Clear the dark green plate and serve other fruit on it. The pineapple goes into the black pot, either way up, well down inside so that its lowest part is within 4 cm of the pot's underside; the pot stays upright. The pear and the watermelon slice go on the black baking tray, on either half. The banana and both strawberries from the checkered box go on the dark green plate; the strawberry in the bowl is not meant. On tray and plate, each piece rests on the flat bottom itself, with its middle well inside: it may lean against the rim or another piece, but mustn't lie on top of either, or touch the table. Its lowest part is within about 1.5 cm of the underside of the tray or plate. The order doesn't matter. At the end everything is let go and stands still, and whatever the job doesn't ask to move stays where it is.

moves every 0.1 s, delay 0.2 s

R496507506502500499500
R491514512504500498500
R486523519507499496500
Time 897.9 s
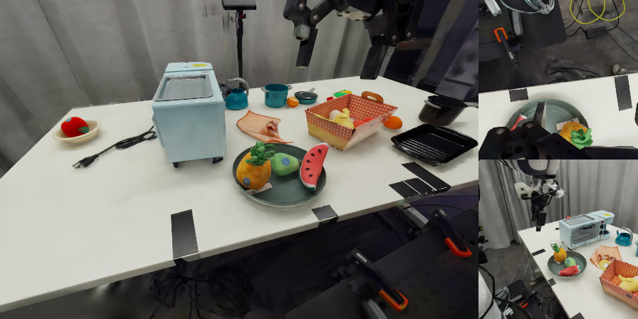C538 R531521312484594470403479486089e613435239

R484530524508499495500
R483534526509499494500
R483534528509500494500
R483533529510500493500
R482532530510500493500
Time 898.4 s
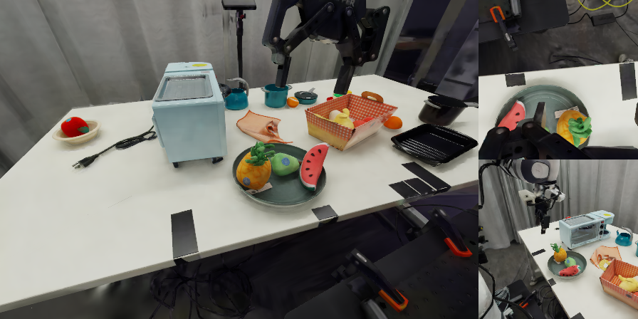C538 R525531319488597478403484483089e608433244

R481531531510500494500
R480529532510500494500
R485519525507501496500
R485517524506501496500
R486514523506501496500
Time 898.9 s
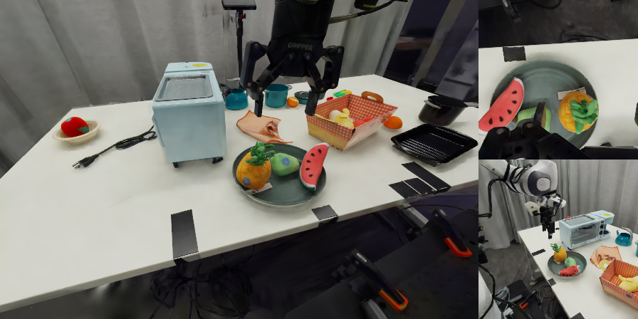C538 R520543327494599490402492480089e601432253

R486513523506501496500
R488510519505501497500
R489508517504501498500
R490507516504501498500
R491505515504501498500
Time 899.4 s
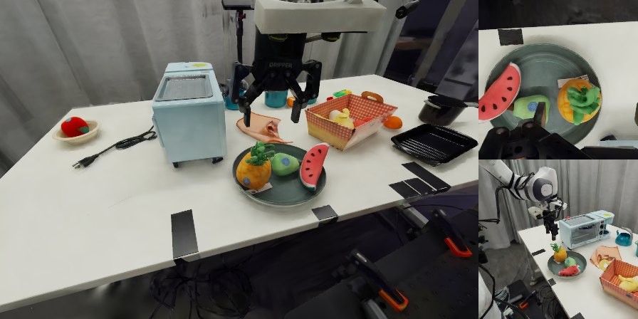C538 R516549332498600495402497480089e596432260

R492505514504501498500
R492504514504500498500
R493504514503500498500
R492504514503501499500
R493503512503501499500
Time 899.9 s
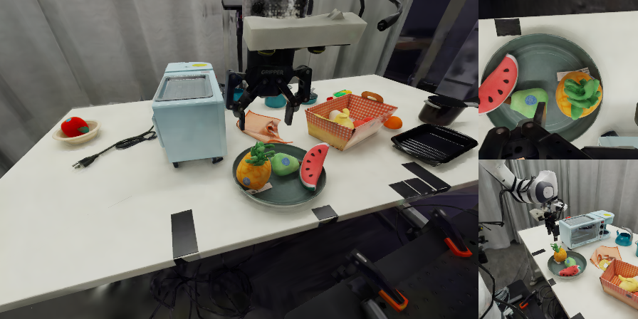C538 R514551335500600498402499479089e594433264

R495501510
R496500508
R497498507
R497497507
R497497507
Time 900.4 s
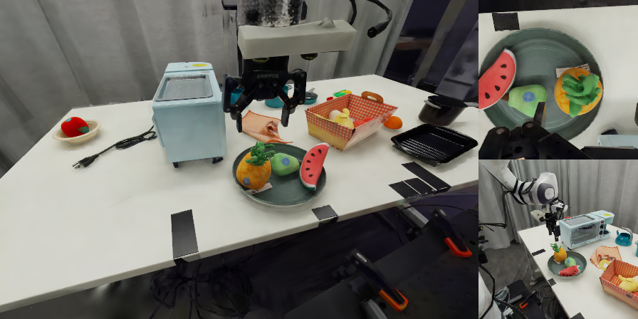C538 R513553336500600499402500479089e593433266

R498498506
R499499504
R499500502
hold
hold
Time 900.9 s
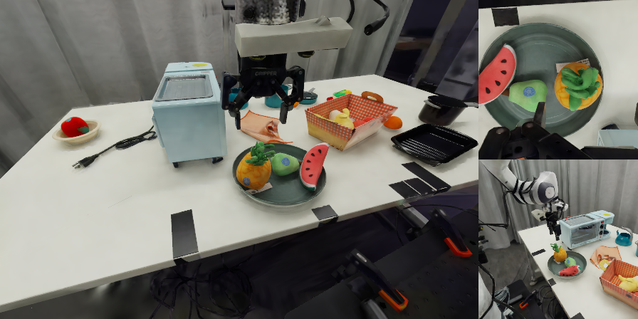C538 R513552338500600501402501480089e593433266

hold
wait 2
R501511499500502500500
R501522499500503500500
R501535499
R502545498
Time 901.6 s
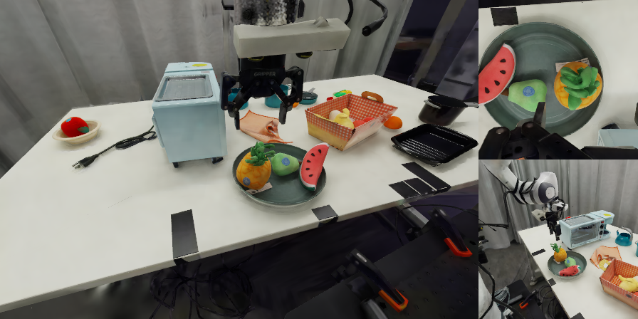C538 R512554338500600501402501482089e591434269

R503548498
R504548498
R504538498
R504529498
R504517498
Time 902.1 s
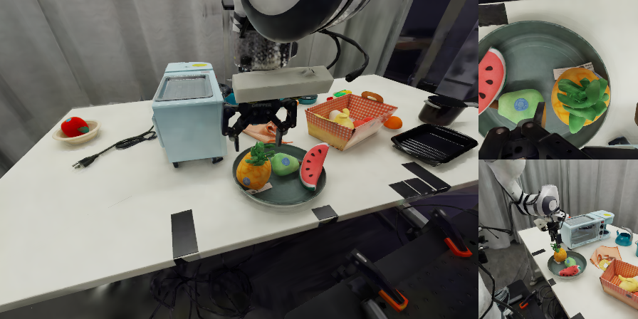C538 R512569338501600500402501482089e588436276

R504509498
R505504499
R505502499
R505501499
R505501498
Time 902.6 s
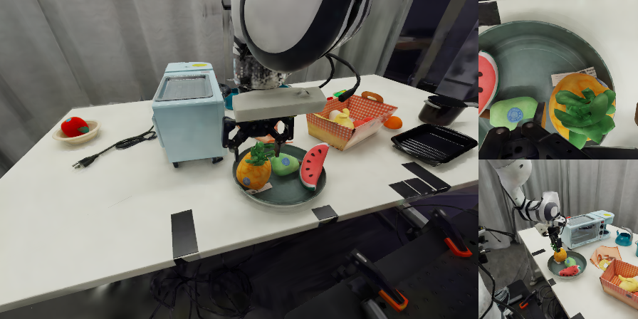C538 R511573338500600500402500482089e586437280

R505502498501500500460
R505502499501500500460
R504501499501500500460
R503499500501500500460
R502498500500500500460
R502497500500500500460
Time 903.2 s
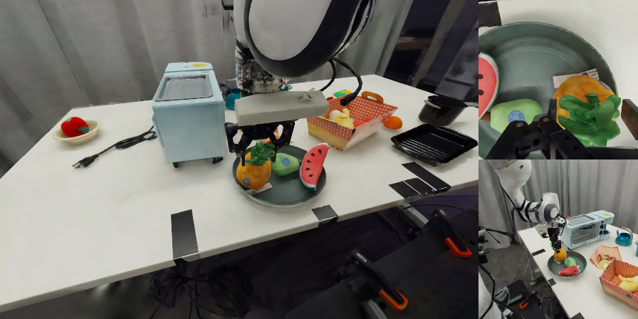C538 R512574338500600500402500482054e586437280

R502497500500500500460
R502497500500500500460
R503486499500500500463
R503474499500500500462
R505457500499500500463
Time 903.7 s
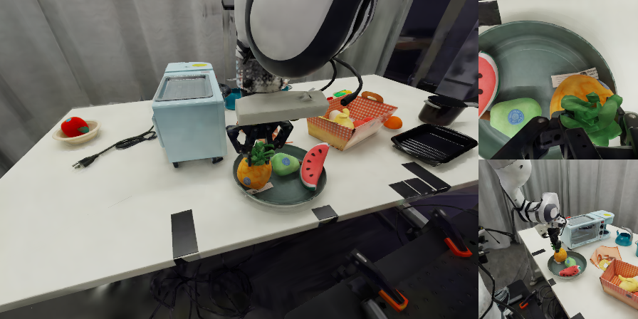C538 R512574338500600501402500483038e587436278

R508444499499499500490
R522441506498497500490
R534443512497495500490
R542456516496495501490
R543468516496495501490
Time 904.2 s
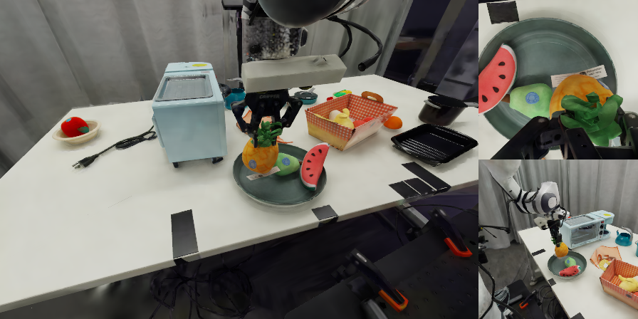C538 R518558341501600503402502482038e592434269

R541479514496495501490
R539486511496495501490
R538488510496495502490
R538489511496495502490
R539489512496495502490
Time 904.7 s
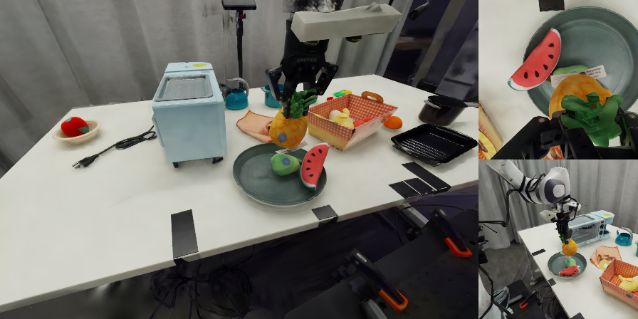C538 R537548350502600502402502478037e599432261

R539490512496495502490
R539491512496495502490
R538492513497495502490
R538492514497495502490
R539493514497495502490
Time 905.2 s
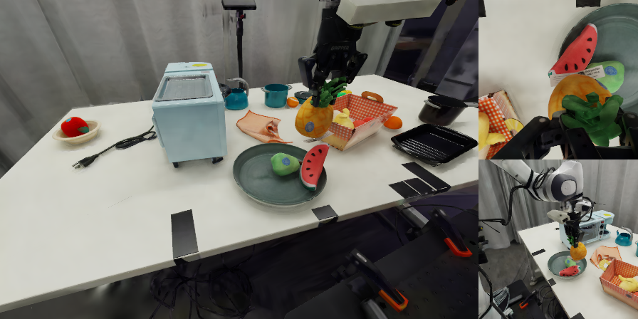C538 R553545357502600500403502475037e602432259

R540493515497495501490
R541494516497495501490
R541494517497495500490
R541494519498494500490
R541493520498494500490
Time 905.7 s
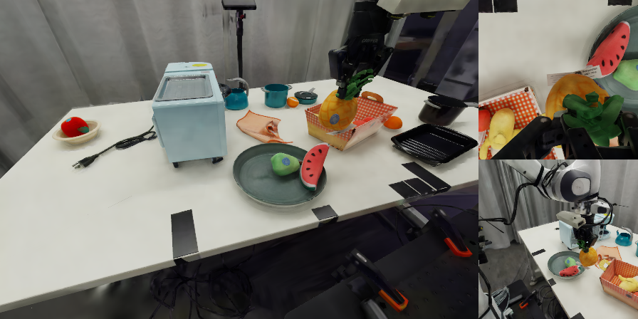C538 R570544363500600498404500473034e604432259

R541493522498494500490
R541493523497494499490
R542495525497494499490
R541497526497494499490
R542498527497494499490
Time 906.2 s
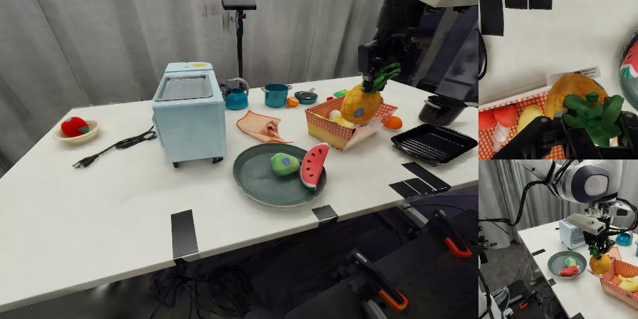C538 R586542369500600498405499469034e606432261

R542499527496494499490
R542499528496494499490
R542499529496494499490
R543500529497494500490
R543500529497494500490
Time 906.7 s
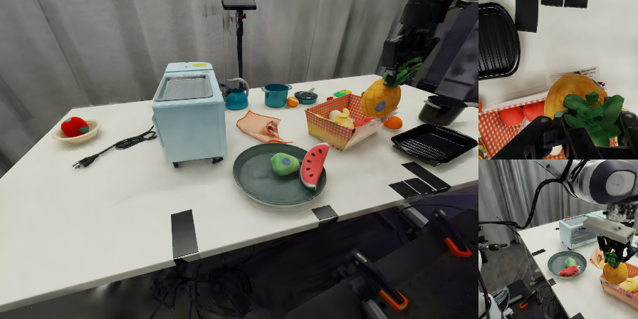C538 R601542375500600497406499466034e607432265

R543501529497494499490
R543501529496494499490
R543501529496494499490
R543501530496494499490
R544501530496494500490
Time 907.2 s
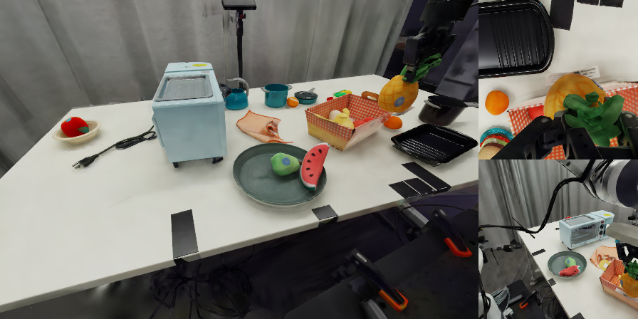C538 R617542382500600496407499463034e608433273

R544502530496494500490
R543503530497494500490
R542503531497494501490
R541504531497495501490
R540504531497495502490
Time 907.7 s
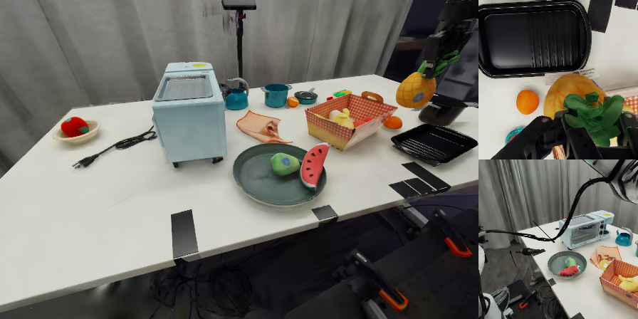C538 R635542389502600495409500459033e609436282

R540504532497495502490
R539504532497495503490
R539505533497495503490
R539506533497495503490
R539506534497495503490
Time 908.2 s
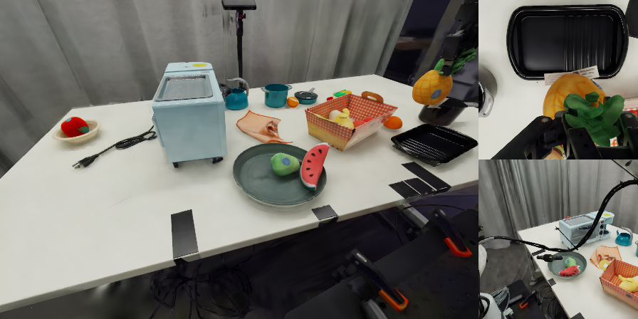C538 R652543396504600493410501456033e612440293

R539507534498494503490
R539507535498494503490
R539508535498494503490
R539508535498495504490
R539509535498495504490
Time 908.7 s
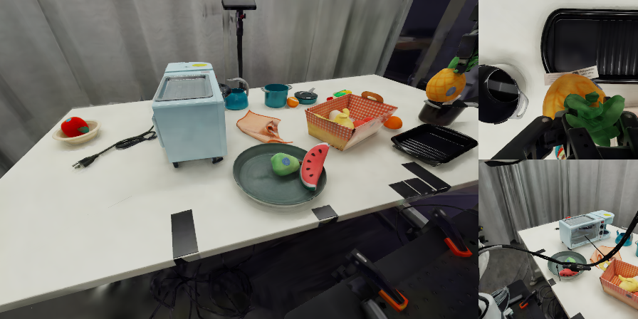C538 R669544403505600492412500453033e617447304

R540509535498494504490
R539510535498494503490
R526509530499495503490
R522510529499495503490
R519509528499495504490
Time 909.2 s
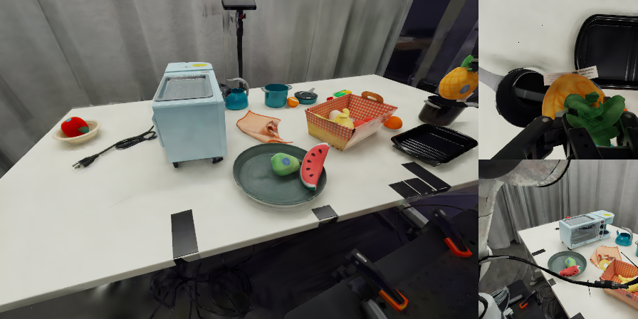C538 R686545411505599490413499450032e624457314

R518508527500495504490
R513508524500496504490
R511508521500496504490
R507508520500496504490
R505508519501496505490
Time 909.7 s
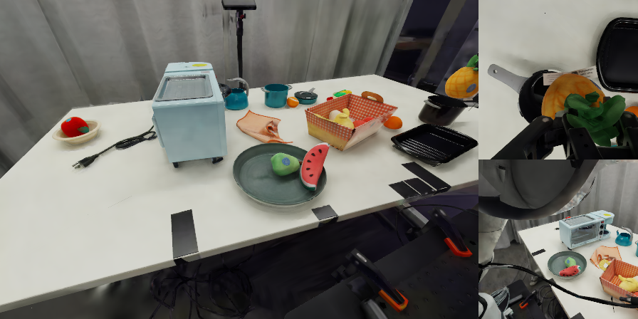C538 R694546415506599488414499449032e629465320

R504508518501496505490
R503508517501496505490
R503508517501496504490
R502508517501496504490
R500508516501496504490
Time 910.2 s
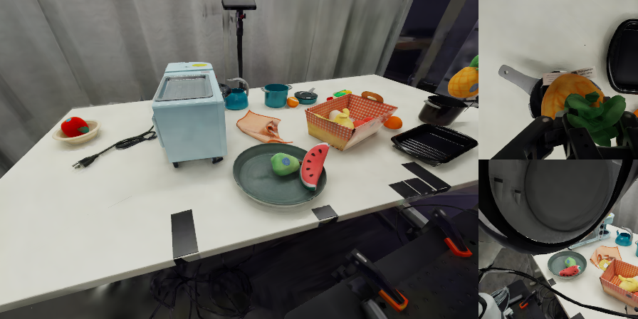C538 R698546417506599488415499448032e632470323

R498507514501496505490
R495507512501497505490
R494507511501497505490
R492507510501497505490
R492507510501497505490
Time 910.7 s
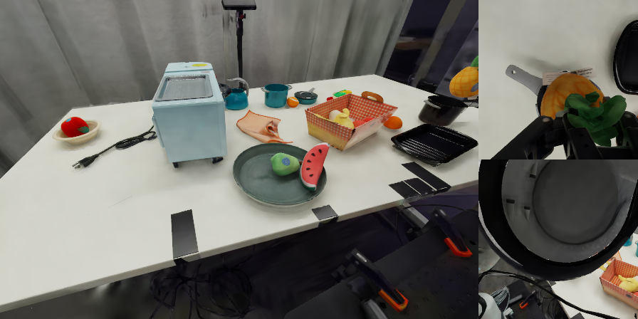C538 R700546418506599488415499448032e634474324

R491507510501497505490
R494505509501497503490
R497502507
R499499505
R500497503
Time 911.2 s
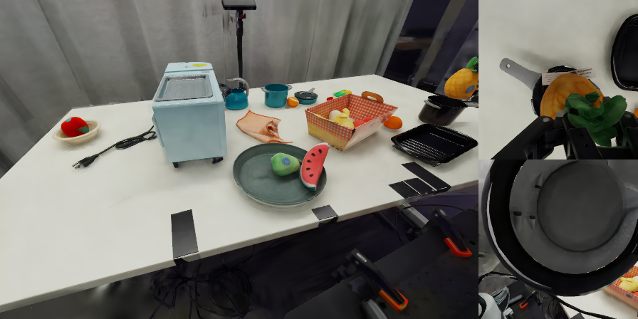C538 R698549420502599489416496446031e635476325

R500497501
R500498499
hold
hold
hold
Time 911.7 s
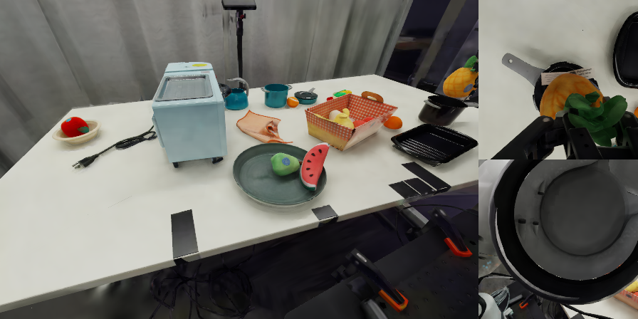C538 R698548421503599489416496445031e635477326

hold
hold
hold
hold
hold
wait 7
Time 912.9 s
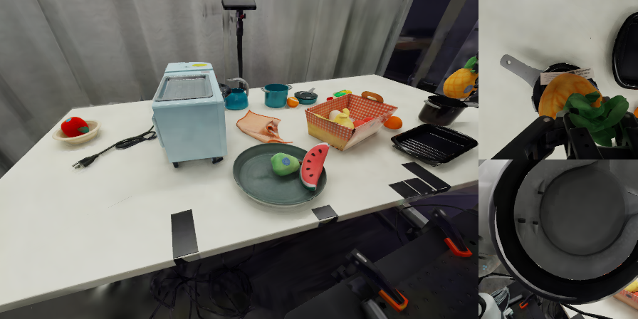C538 R698548421502599489416496445031e635477325

hold
hold
hold
hold
hold
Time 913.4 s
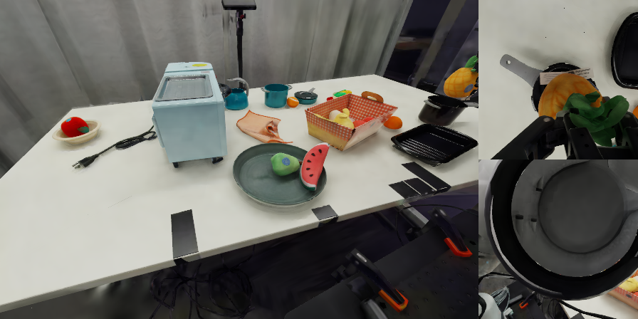C538 R698548421502599489416496445030e635476325

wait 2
R501509503501501500490
R501518506
R501527506502502500490
R500533506
R500539504
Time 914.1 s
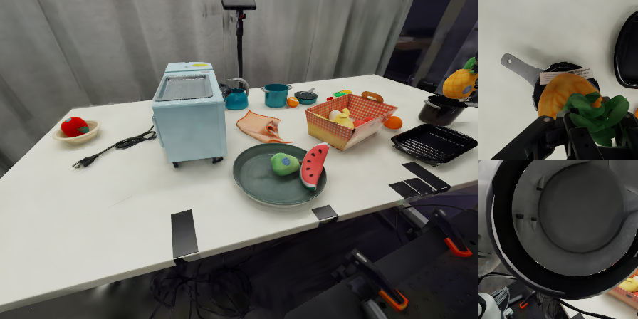C538 R698551421503599490416497445030e635476325

R499543504
R499543503
R499542504
R499534504
R499526505
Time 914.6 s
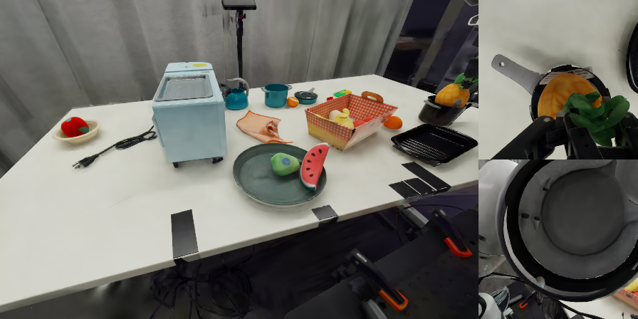C538 R698566421503599490416497445030e634478326

R499517505
R499510505
R499506505
R499504505
R499504505
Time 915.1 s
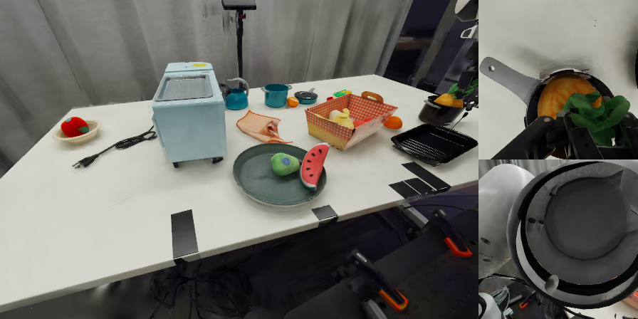C538 R698571421503599490417497445030e635480327

R499504505
R499505505501502501540
R500505504501501501540
R501503503500500500540
R502501503500500500536
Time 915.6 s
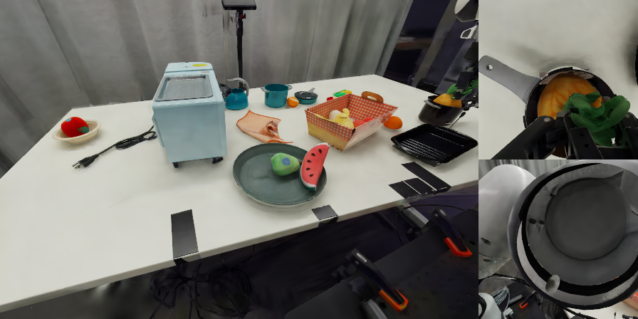C538 R697572422502600491416497446043e635480327

R502500503500500500528
R502499503500500500519
R502487503500500500510
R501476503
R496461501499499500500
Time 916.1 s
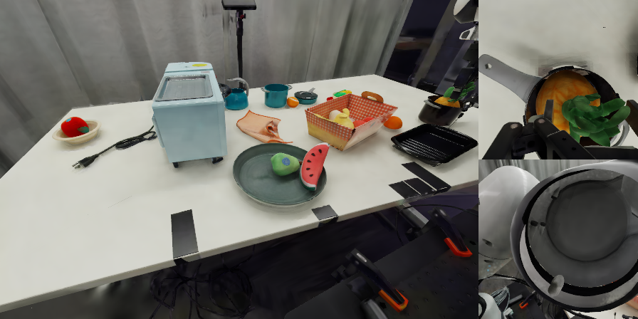C538 R698571423502600492416498446076e635480327

R491451498499498501500
R478456490499496501500
R467464483498494501500
R456477476497492501500
R450486469497491500500
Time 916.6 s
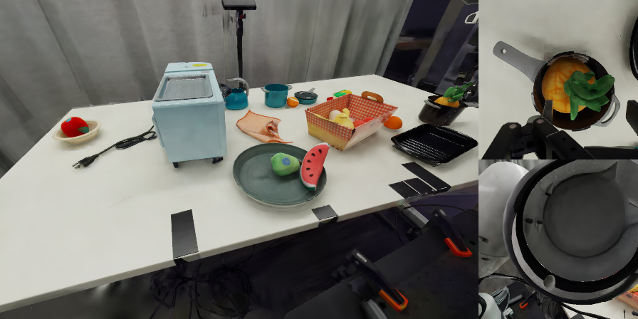C538 R693558426502600495417499445076e632475325

R450492465497490500500
R451495462497489499500
R451497460498489499500
R452497459498489499500
R452498459499488499505
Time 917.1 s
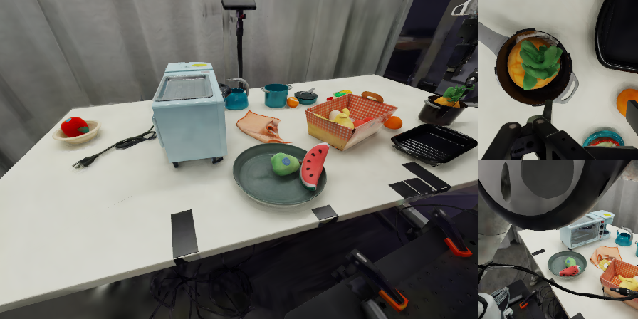C538 R677556422502600493421497439076e624464320

R453498459499488499505
R453499460499488499505
R453499460499488499500
R454500461499488499500
R455500461499489498500
